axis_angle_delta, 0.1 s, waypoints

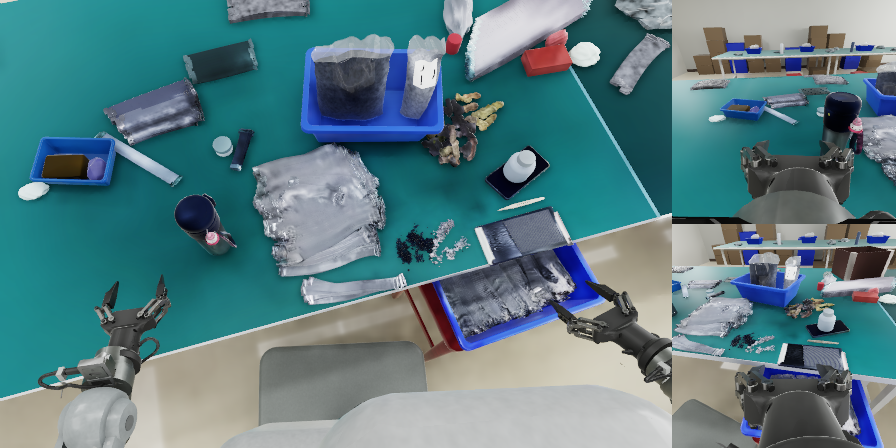R 286 -453 174, 74 32 -59, 39 -92 -1, 89. L 352 405 182, 90 9 -43, 10 -99 1, 89. Camera 116 24 1035, 37 -2 -93, -5 -100 0

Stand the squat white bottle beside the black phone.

left position: -0.4 1.2 0.3; rotation: 0.45 -0.26 0.85 0.8; gripper: 8.9
